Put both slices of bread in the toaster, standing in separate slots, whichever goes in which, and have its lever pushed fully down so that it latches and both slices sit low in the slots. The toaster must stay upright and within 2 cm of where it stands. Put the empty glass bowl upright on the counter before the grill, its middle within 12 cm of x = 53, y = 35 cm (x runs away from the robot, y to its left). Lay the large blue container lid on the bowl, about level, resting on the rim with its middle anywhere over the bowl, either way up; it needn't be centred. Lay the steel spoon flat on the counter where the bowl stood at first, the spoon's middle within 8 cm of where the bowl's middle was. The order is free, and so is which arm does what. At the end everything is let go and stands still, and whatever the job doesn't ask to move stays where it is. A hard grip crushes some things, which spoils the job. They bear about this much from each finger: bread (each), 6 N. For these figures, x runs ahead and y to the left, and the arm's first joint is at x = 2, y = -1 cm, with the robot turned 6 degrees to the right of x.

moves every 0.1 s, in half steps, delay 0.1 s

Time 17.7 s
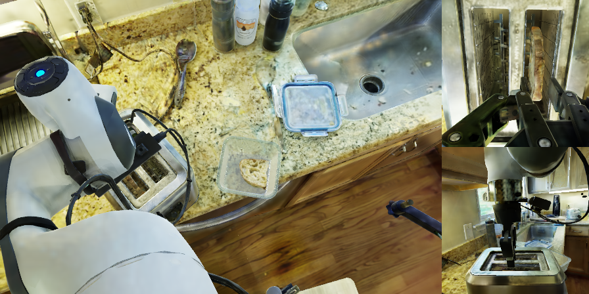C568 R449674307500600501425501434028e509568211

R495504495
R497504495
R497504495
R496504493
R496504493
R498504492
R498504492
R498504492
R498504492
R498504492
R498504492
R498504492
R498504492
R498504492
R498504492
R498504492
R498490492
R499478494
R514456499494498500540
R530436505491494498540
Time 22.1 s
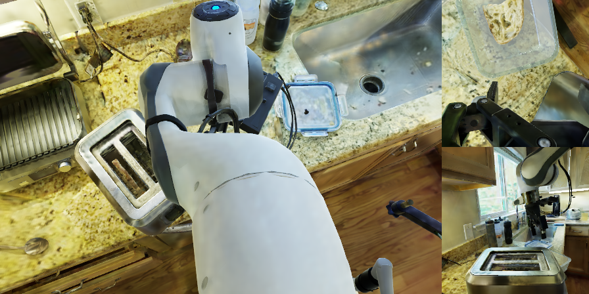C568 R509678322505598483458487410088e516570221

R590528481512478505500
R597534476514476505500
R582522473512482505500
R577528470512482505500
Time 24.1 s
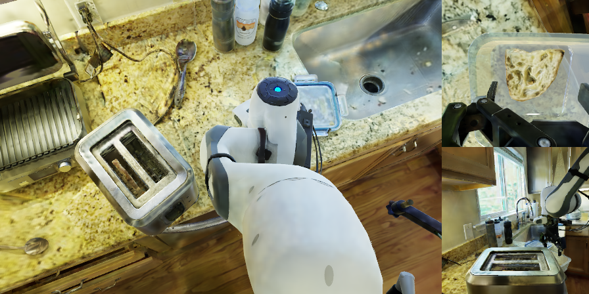C568 R530706318502600497482498402088e520571224

R521492495505498505500
R519490495505498505500
R519490495505498505500
R519490493505498503500
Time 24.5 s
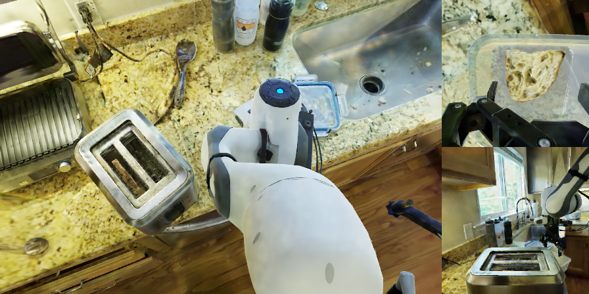C568 R531706318501600498483498402088e520571224

R513490493
R502490493
R497490495
R495494495
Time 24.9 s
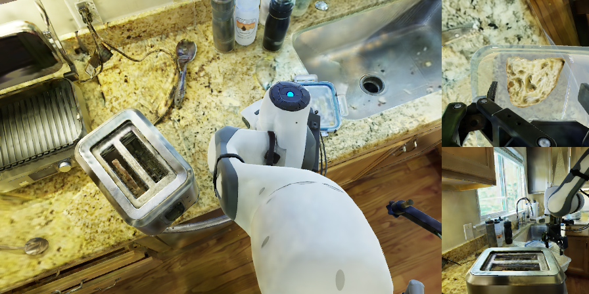C568 R533705317501600499483500401088e521571223

R495498497
R496502499
R496502501
R497502503
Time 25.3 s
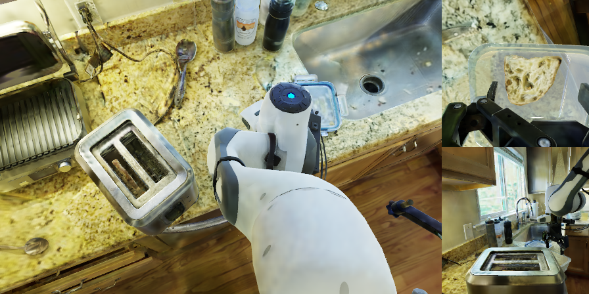C568 R533704316500600500484500401088e521570221

R497502503
R497502505
R499502504
R499502504
R501502504
R501502504
R500512502
R500522502
R502542501
R502554500500498500500
R501556498
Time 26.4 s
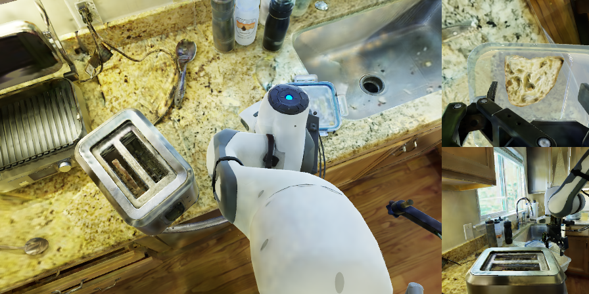C568 R533707317501600500484500401088e521571223

R501552498
R502542500
R500534500
R500528500
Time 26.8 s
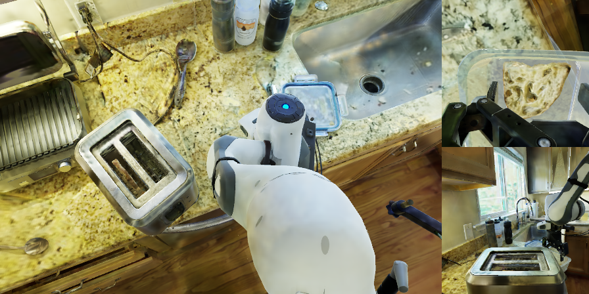C568 R533714317501600500484500401088e521573228

R500524500
R500518500
R500518498
R500520498
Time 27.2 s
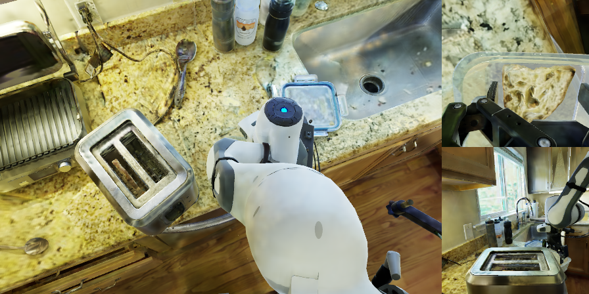C568 R533717317501600500484500401088e520574230

R501518498
R501514498
R501510498
R502506500
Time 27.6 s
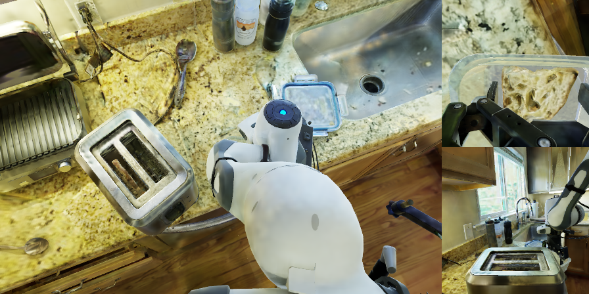C568 R533719317501600500484500401088e520575232

hold
hold
hold
R501504498
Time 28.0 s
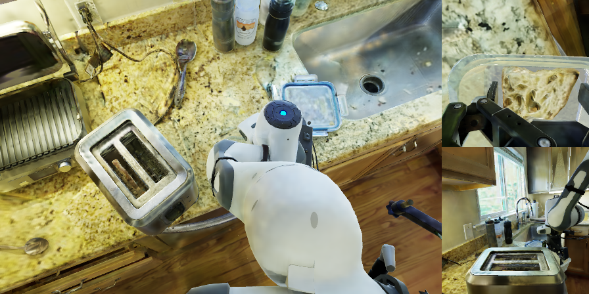C568 R533719317500600500485500401088e520575232

R501506498
R501510498
R503514497
R504514499
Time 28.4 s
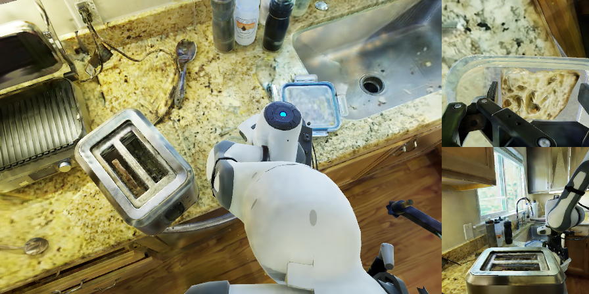C568 R533720316500600500485500401088e520575233

R504516499
R502516500
R502512500
R502510500500502500500
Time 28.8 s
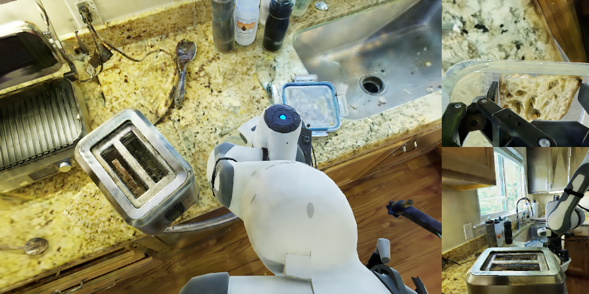C568 R533722316500600500485500401088e520576234

R502510500
R502510500
R501510498
R501510498498502500490
R501510498498502500490
R501512496498502500493
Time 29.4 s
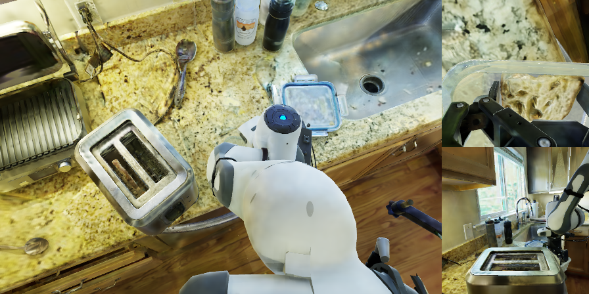C568 R533723317500600501484501401078e520576235

R501508498
hold
R500500500
hold
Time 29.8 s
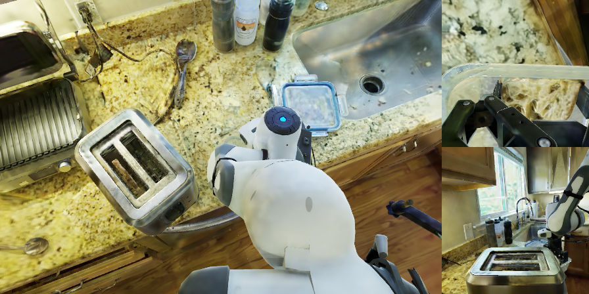C568 R533724316500600500484500401078e520576235

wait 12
R500494500
R500488500
R498476500498498490500
R496462501498498484500
R492452502494496468500
R488440503494494458500
R487436505494492450500
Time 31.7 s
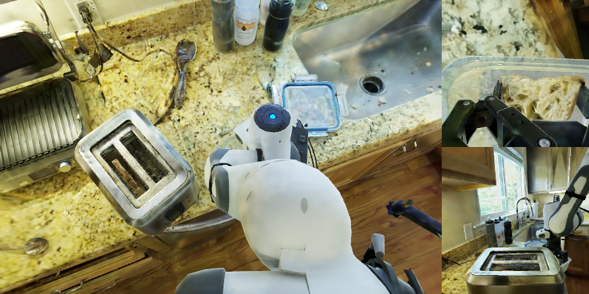C568 R533723316508600498485499401078e519576235

R487438507496492445500
R492442508497492441500
R494444510497492441500
R495442514499492440500
